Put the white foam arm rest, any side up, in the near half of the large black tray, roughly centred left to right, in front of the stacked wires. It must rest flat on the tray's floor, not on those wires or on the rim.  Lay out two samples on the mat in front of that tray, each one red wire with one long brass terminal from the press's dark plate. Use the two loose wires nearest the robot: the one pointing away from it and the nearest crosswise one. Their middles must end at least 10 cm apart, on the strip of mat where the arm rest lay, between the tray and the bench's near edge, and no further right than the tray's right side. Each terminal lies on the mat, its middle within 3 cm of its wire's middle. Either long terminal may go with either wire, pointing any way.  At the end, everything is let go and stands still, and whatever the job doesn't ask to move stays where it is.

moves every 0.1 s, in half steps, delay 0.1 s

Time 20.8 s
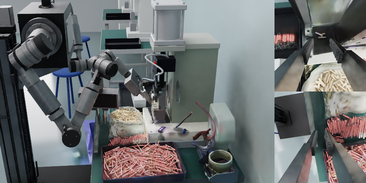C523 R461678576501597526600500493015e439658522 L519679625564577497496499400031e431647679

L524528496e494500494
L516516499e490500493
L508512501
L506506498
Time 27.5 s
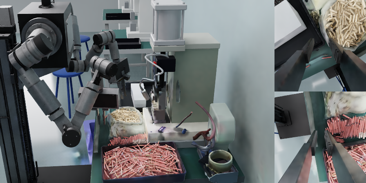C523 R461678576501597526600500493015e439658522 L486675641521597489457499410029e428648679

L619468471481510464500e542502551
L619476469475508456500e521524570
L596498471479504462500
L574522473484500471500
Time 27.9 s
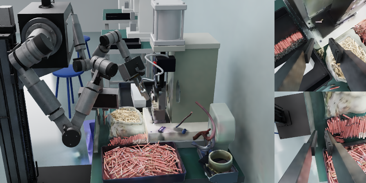C523 R461678576501597526600500493015e439658522 L511670634545585473450499413029e435648688

L548532482493500485500
L523530490
L510516495
L502504498
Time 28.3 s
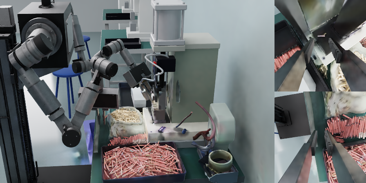C523 R461678576501597526600500493015e439658522 L520675631553579469450500413029e433651692

hold
hold
L508508495
L515518491
L521530488
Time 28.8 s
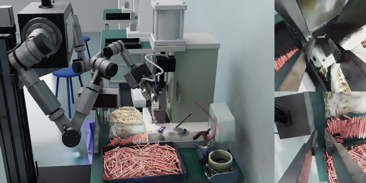C523 R461678576501597526600500493015e439658522 L521677630553579469450500413029e434651692

L525536484
L521528488
L513518491
L508510495
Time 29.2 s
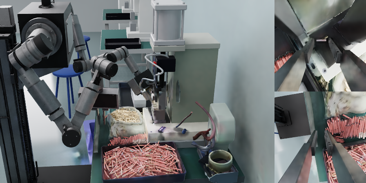C523 R461678576501597526600500493015e439658522 L526683627553579469450500413029e435650692

L506508496
L502504498
hold
hold
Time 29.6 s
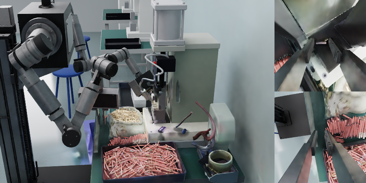C523 R461678576501597526600500493015e439658522 L527684626553579469450500413029e435650691

hold
L502500500
hold
L502500500498500498495
L500500500498500498495
L500500500500500500489
L502500500500500500489
L502500500500500500489
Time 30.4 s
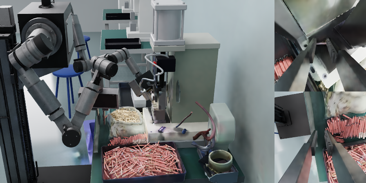C523 R461678576501597526600500493015e439658522 L527684626554578469450499413020e435650692

L500500498500500500491
L500500500500500500495
L500500500500500500495
L498490500500500500495
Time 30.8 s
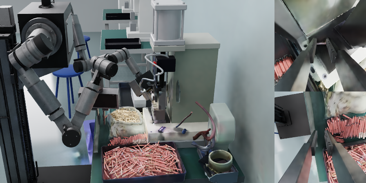C523 R461678576501597526600500493015e439658522 L527684626554578469450499413019e435650691

L498480502500500500505
L483470511
L471458516
L473466514
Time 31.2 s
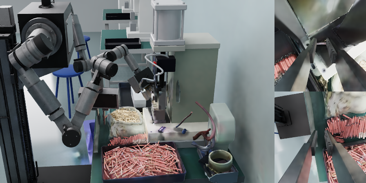C523 R461678576501597526600500493015e439658522 L524679627554578468450499413019e435650691

L483480511
L492490505
L498496500
hold
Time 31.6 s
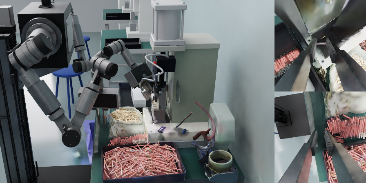C523 R461678576501597526600500493015e439658522 L521675629553578468450499413019e434651691

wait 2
L489500515504498506500
L478500528507494513500
L452498557512488523500
L430498581518484533500
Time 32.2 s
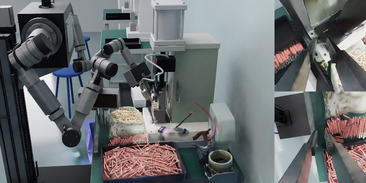C523 R461678576501597526600500493015e439658522 L517675635548584474453500412019e434650690

L415504588516482533500
L405510587512484531500
L397520587510488527500
L398522581508490521500e466530528
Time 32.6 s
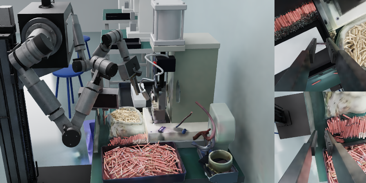C523 R461678576501597526600500493015e439658522 L495677655527596489465499406019e432651690

L398526581506490521500e462532531
L396528582506492521500
L405542567507492517500
L414558554505492514500
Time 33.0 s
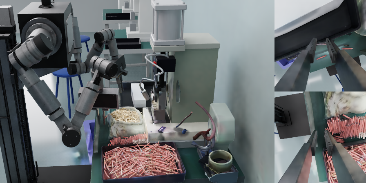C523 R461678576501597526600500493015e439658522 L476682670516599494471499404019e424657695

L436580529501496510500
L457594507
L474574500
L488548501
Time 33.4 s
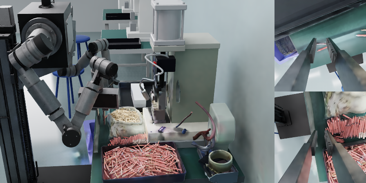C523 R461678576501597526600500493015e439658522 L464698675510599496473499404019e409663703

L496536500
L498532500
L498516500502500500514
L498504502502500500509
